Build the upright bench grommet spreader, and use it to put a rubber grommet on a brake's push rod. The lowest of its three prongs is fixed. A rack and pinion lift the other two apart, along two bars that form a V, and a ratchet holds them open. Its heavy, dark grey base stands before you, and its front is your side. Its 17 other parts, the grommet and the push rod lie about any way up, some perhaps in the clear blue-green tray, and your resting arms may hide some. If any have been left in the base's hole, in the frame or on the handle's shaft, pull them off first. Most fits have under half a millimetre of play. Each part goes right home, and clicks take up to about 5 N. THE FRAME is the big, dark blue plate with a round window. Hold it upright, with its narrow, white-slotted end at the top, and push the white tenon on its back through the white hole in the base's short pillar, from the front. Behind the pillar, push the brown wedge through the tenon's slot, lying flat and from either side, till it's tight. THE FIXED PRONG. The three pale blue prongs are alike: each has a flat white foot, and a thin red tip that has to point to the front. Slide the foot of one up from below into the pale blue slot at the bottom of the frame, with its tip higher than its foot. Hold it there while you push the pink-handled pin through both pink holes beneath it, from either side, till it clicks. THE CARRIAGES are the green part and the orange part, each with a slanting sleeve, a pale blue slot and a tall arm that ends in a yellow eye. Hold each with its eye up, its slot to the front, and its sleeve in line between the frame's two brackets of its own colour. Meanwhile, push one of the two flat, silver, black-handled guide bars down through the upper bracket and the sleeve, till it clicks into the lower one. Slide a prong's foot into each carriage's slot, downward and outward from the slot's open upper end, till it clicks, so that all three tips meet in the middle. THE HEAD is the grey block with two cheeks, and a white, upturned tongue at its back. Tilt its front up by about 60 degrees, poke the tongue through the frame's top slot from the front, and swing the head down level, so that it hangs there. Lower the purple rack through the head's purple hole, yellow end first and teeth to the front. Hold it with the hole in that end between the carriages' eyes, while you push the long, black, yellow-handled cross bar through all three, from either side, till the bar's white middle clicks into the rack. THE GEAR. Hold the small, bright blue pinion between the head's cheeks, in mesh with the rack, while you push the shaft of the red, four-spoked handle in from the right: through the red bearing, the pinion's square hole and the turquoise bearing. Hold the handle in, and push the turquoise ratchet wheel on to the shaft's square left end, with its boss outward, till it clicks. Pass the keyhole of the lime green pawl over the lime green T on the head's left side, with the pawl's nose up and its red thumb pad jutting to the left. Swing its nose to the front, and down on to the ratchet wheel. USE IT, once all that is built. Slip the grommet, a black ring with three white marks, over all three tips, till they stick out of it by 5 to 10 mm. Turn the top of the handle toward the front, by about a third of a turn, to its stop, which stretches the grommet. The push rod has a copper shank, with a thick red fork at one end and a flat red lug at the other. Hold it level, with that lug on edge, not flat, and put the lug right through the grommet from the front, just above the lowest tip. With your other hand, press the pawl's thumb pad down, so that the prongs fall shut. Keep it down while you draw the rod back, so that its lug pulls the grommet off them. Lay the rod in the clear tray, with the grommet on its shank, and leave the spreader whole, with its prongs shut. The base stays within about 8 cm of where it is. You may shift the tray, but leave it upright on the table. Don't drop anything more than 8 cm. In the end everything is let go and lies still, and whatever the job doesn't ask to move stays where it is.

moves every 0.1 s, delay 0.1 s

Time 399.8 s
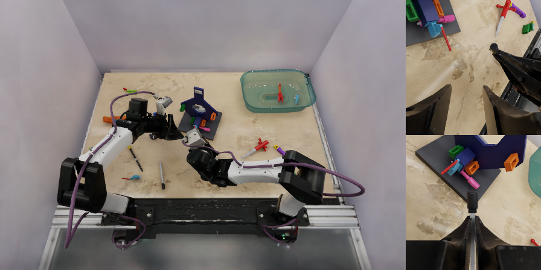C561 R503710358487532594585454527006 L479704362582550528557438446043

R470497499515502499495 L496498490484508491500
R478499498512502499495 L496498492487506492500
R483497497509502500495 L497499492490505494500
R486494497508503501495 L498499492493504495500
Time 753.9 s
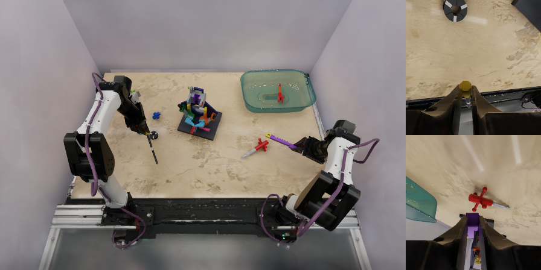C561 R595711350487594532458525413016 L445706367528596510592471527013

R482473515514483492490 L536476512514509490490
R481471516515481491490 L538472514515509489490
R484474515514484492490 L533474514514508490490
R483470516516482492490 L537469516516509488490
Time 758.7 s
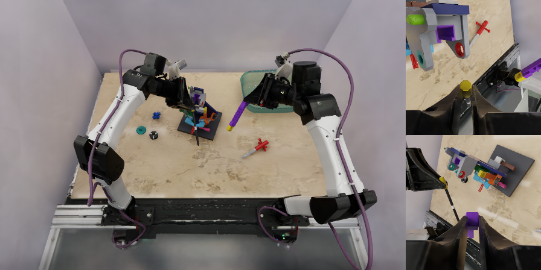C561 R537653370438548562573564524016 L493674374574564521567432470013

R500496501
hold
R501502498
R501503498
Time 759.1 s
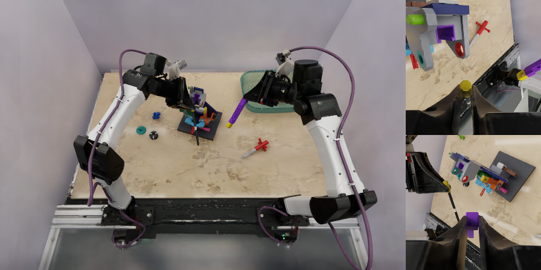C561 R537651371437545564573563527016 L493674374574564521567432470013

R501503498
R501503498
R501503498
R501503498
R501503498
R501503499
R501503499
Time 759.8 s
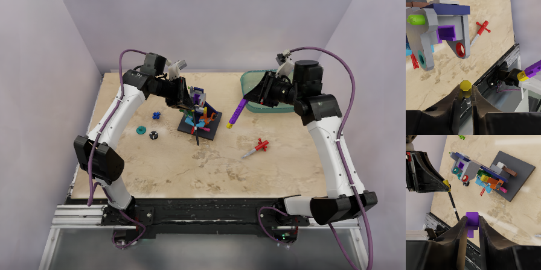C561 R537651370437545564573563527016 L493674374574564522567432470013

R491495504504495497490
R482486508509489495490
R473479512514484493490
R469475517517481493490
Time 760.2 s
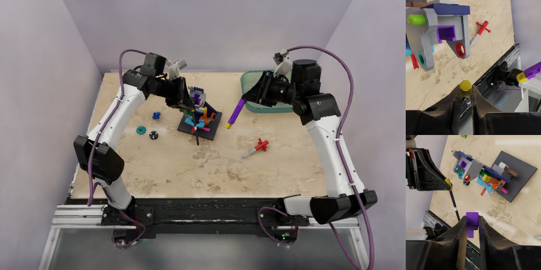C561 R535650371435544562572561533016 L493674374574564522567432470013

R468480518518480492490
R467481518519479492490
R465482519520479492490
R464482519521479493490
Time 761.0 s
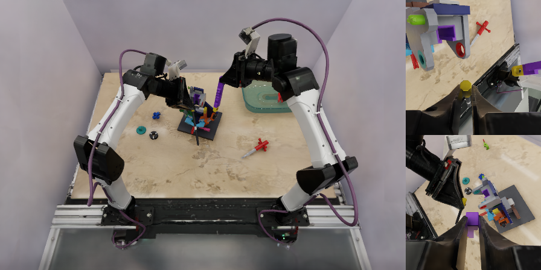C561 R515640380419535548558534574016 L493674374574564522567432470013

R478493513515488497490
R480493512513490497490
R481494510512491498490
R481494510512491498490
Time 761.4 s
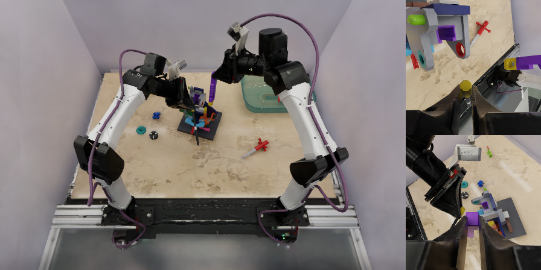C561 R509638383416532543551523583016 L493674374574564522567432470013

R481496509511491498490
R481496510511491499490
R481497510511492499490
R481498509511492499490
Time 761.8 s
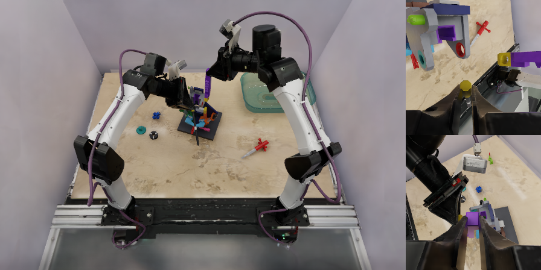C561 R504637385413530539545515588016 L493674374574564522567432470013

R480497509512492499490
R480496510512492499490
R481496510512492499490
R482497510511492500490
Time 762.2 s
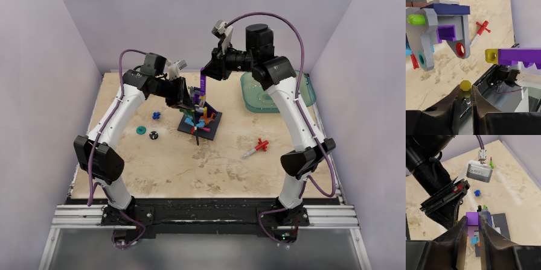C561 R499638387411529536539508592016 L493674374574564522567432470013

R483501509510493500490
R485503508509494500490
R487503508508495500490
R490505508506496500490
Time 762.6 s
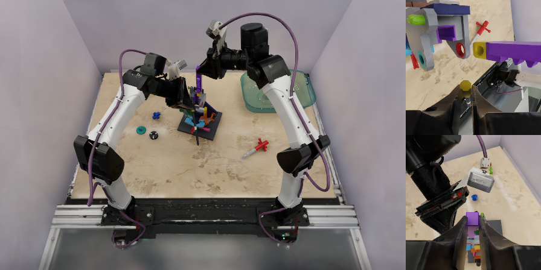C561 R496638388409527533534501594016 L493674374574564522567432470013

R492509508504497500490
R493512509
R494513508
R496509507
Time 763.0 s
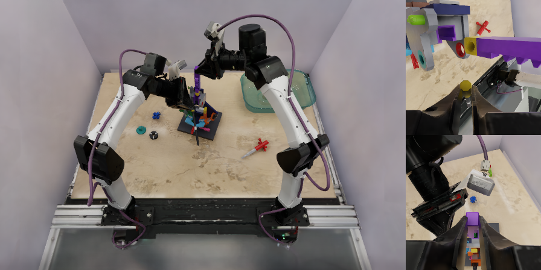C561 R495640389409526532533499595016 L493674374574564522567432470013

R497506507
R497505506
R498503505503499500490
R499502505503499501490
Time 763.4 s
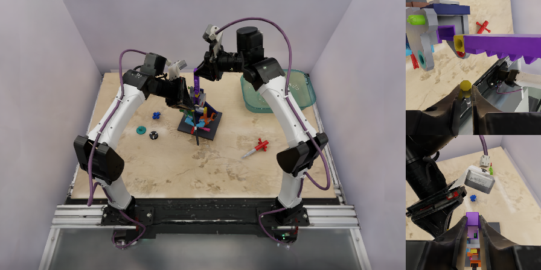C561 R494643390409527531532500595016 L493674374574564522567432470013

R500500505503500501490
R500499504
R501495503503500501490
R501493502504500501490
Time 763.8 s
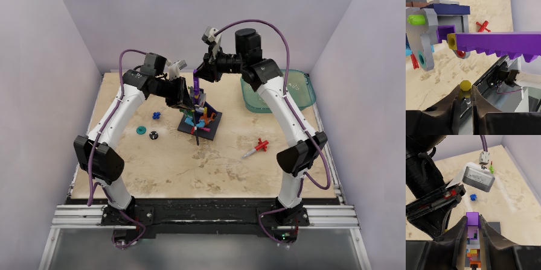C561 R494645391409527531532500595016 L493674374574564522567432470013

R501493502504500501490
R501493502503500501490
R501494502503500501490
R501495501
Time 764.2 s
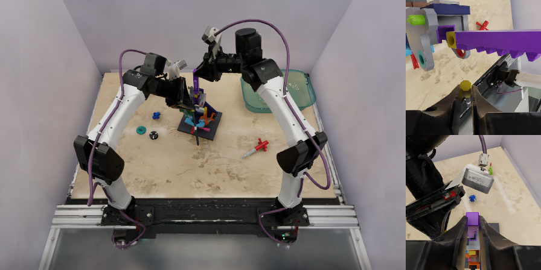C561 R494644391409527531532499595016 L493674374574564522567432470013

R501495501
R501496500
R501497500
R501498499
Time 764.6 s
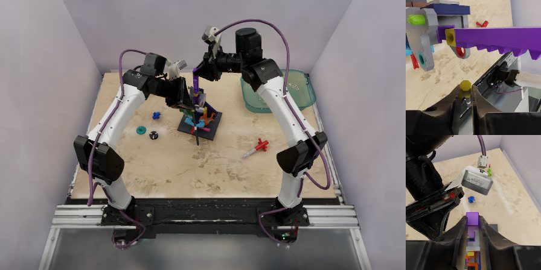C561 R493644391408526531532498595016 L493674374574564522567432470013

R501498499
R500498499
R500498498
R500498499
R500498499
R501498499
R500498499
R501498499
R501499500
R501500500499500500490
R501502501
R501503502
R502504502498500501490
R502505503
R502506503
R502507503497501500490
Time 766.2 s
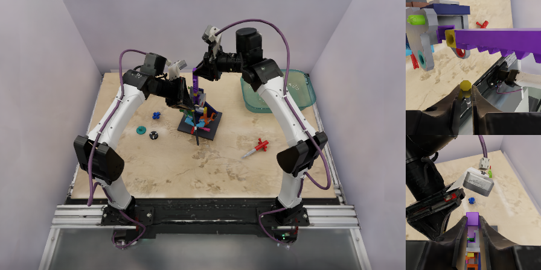C561 R493643391408525530531497595016 L493674374574564522567432470013

R502507503496501500490
R502506502496501499490
R502506502496501499490
R502506503497501499490
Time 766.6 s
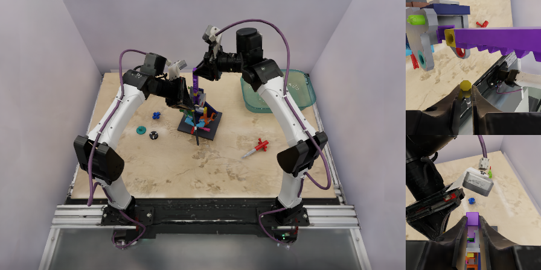C561 R493643391408524530531498595016 L493674374574564522567432470013

R501506502497501499490
R501506501
R500506501
R500505501
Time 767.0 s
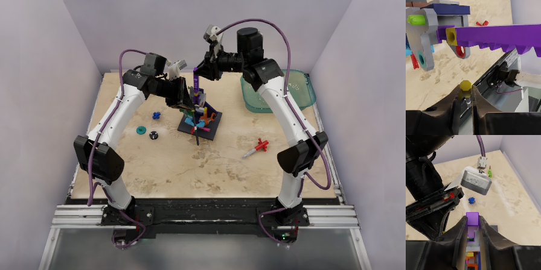C561 R494643391408525531531499595016 L493674374574564522567432470013

R499505501
R499504502
R499503502
R499502502
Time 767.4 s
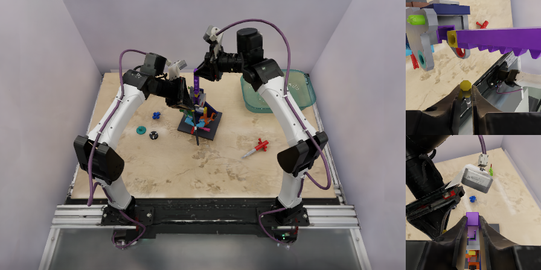C561 R494644391408526530531500595016 L493674374574564522567432470013

R499502502
R499502502
R499502502
R499503502
R499503502
R499502501
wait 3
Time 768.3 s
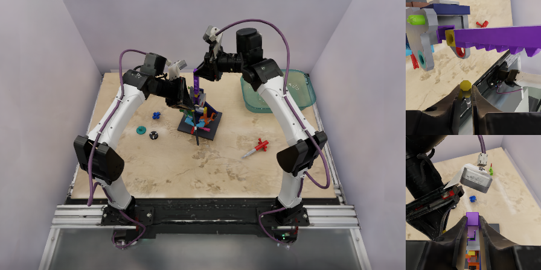C561 R494644391408526530531500595016 L493674374574564522567432470013

R500501501
R500502501
R500503500
R500503501
R500504501
R500505501
R500505501
R500503501
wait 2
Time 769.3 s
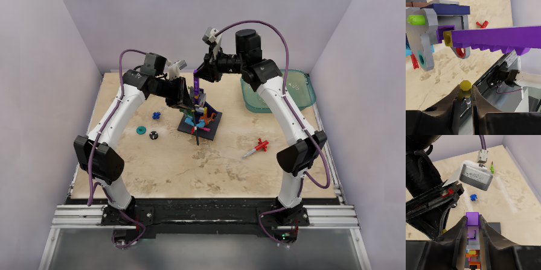C561 R494646392408527530531501595016 L493674374574564522567432470013

hold
R500498499
R501496499
R501495498
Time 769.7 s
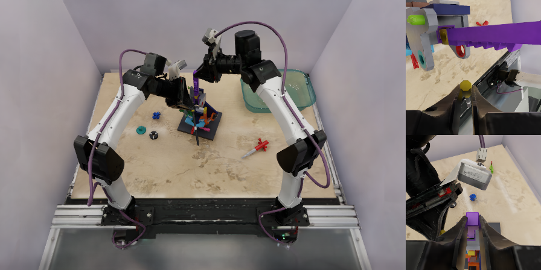C561 R494647392408527530531501595016 L493674374574564522567432470013

R501494497
R501495497
R501495497
R501495497
R501495498
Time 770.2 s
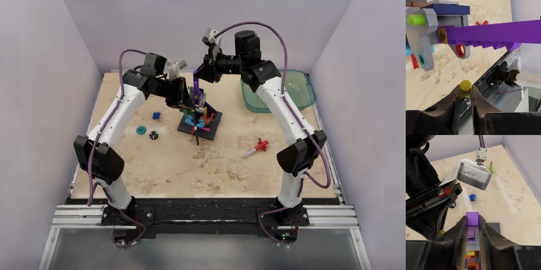C561 R494647392408527530531501595016 L493674374574564522567432470013

R501496498
R500498499
hold
hold
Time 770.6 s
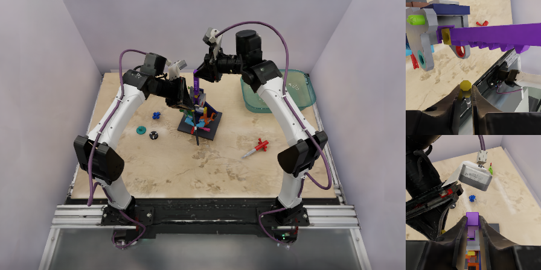C561 R494646392408526530532500595016 L493674374574564522567432470013

hold
R500501500
R500502500
R500503500
R500504500
R500505500
R500505500
R500503500
hold
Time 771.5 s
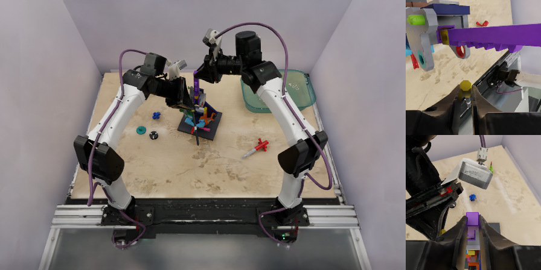C561 R494647392408526530532500595016 L493674374574564522567432470013

hold
hold
hold
hold
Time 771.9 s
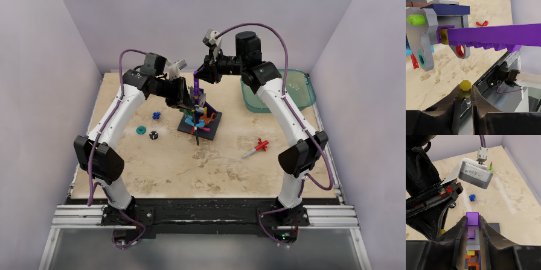C561 R494647392408526530532500595016 L493674374574564522567432470013

hold
hold
R500502501
R500504501
R500506501499500501490
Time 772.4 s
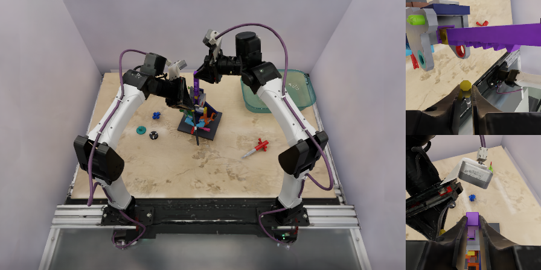C561 R494648392408526530532500595016 L493674374574564522567432470013

R500507501
R500505501
R500503502
R501502501
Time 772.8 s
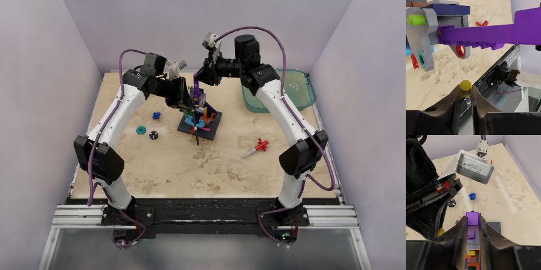C561 R494651392408526530532501595016 L493674374574564522567432470013

R501503500
R501504500
R500504500
R500505500
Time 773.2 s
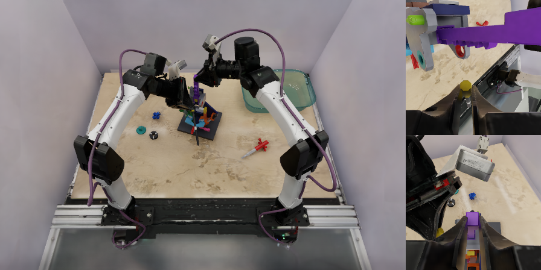C561 R494652392408526530532500595016 L493674374574564522567432470013

R500506500
R500504500
hold
hold
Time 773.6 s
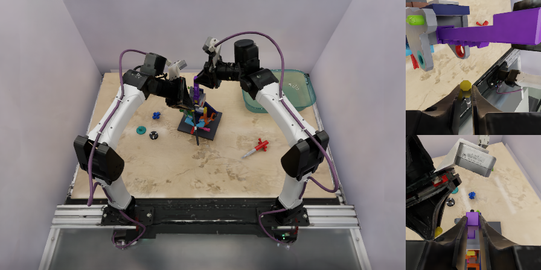C561 R494654392408526531532500595016 L493674374574564522567432470013

hold
hold
R500501499501499500490
R499504498
R498506497502499499490
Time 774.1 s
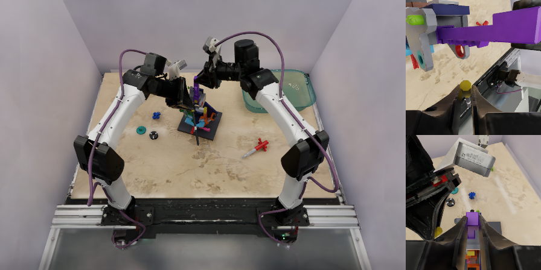C561 R494654392408526531532500595016 L493674374574564522567432470013

R497508496503499499490
R497508497
R498509498
R498508499
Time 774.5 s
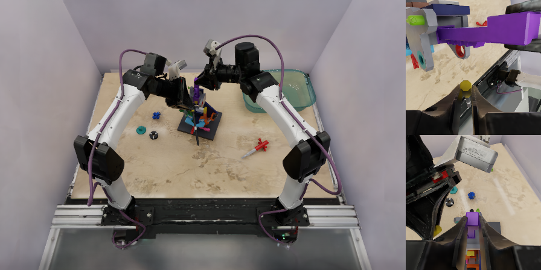C561 R494655392408525531532499595016 L493674374574564522567432470013

R498509499
R498509499
R498510499
R498510499
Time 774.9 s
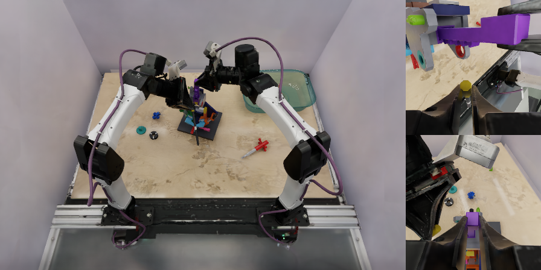C561 R494657391408524531532499595016 L493674374574564522567432470013

R498510499
R498509499
R498509499
R497509500
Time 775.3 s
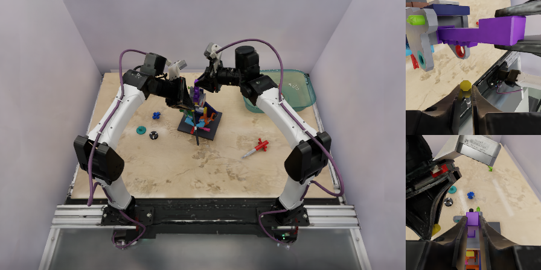C561 R494657391408523532532498595016 L493674374574564522567432470013

R497509500
R497509500
R497509500
R498508500
R498508500
R498508500
R498508500
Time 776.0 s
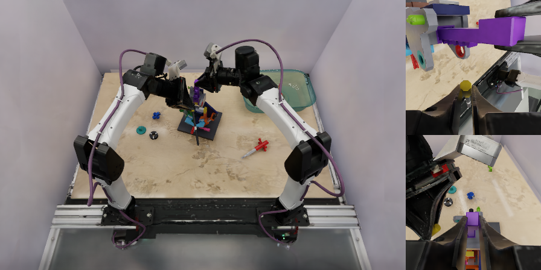C561 R494657391408523531532497595016 L493674374574564522567432470013

R498508500
R499508500
R499508500
R499507500
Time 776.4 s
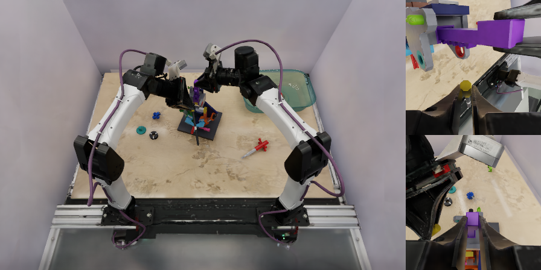C561 R494658391408524531531496595016 L493674374574564522567432470013

R499506501
R500503501
R500502501
hold
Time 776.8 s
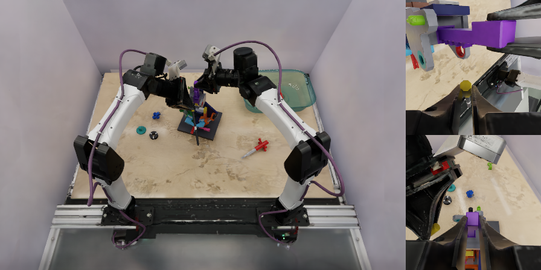C561 R494659391409525532532496595016 L493674374574564522567432470013

hold
R500497500
R500496499
R500496499
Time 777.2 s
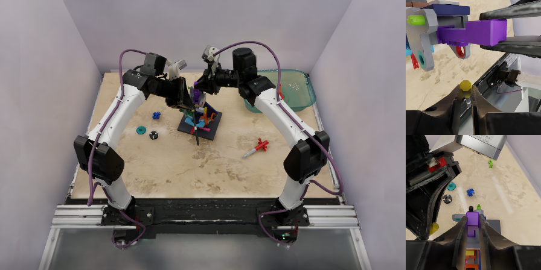C561 R494660391409526531532497595016 L493674374574564522567432470013

R501496499
R500496499
R500496499
R500498500
R500500500
R500501500
R500503500
R500505500
R500506500
R501507500
R501507500
R501507500
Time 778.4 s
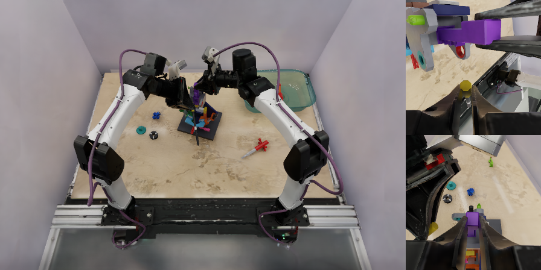C561 R494662391409526531532498595016 L493674374574564522567432470013

R500507499
R501504499
R501502499
hold
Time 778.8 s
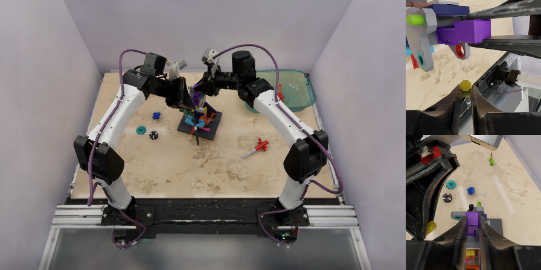C561 R493664392409526531532498595016 L493674374574564522567432470013

hold
hold
R501499498
R500496498
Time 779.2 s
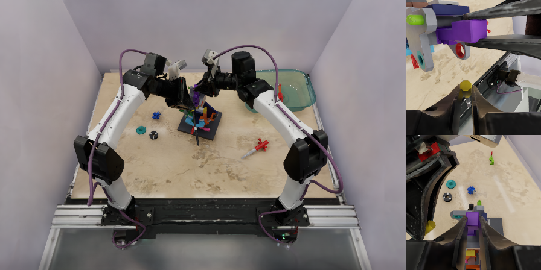C561 R493665392409527531532498595016 L493674374574564522567432470013

R500494498
R500493498
R501493498
R501493498
R501494498
R500494498
R500496498
R500498499
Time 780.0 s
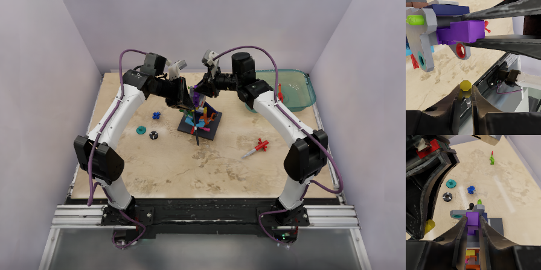C561 R494665392409526531532498595016 L493674374574564522567432470013

R500501499
R500503500
R500505500
R500507500
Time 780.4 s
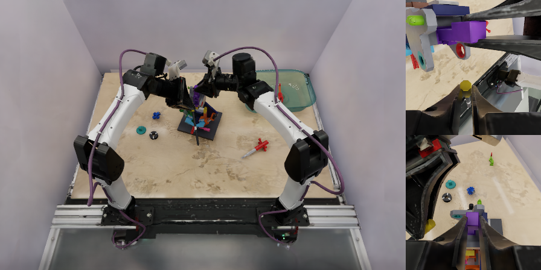C561 R494665391408525531532497595016 L493674374574564522567432470013

R500506500
R500506501
R500506501
R500506501
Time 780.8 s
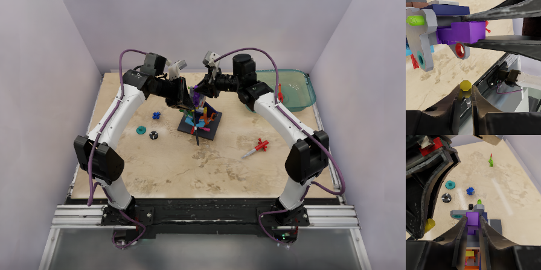C561 R494665391408524531532497595016 L493674374574564522567432470013

R500506500
R500506501
R500506501
R500506501
R500506501
R500505501
R500505501
R500505501
R500505501
R500506501 L494501504498496500490
R500507500 L487503508495493500490
R500507501500500499490 L477506514491487500490
R500508501 L469509518487482500490
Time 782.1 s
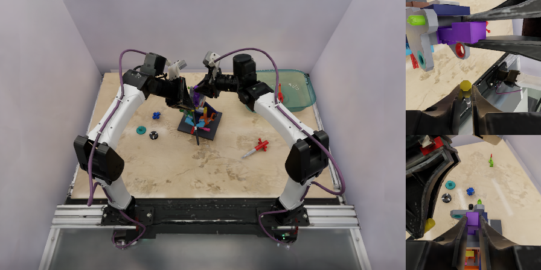C561 R494665391408524531531497595016 L492674375574564522568432472013

R500509501 L463513521484479500490
R500510501 L462516519481478500490
R500509501 L463519517480477500490
R500509501 L463519515479477500490
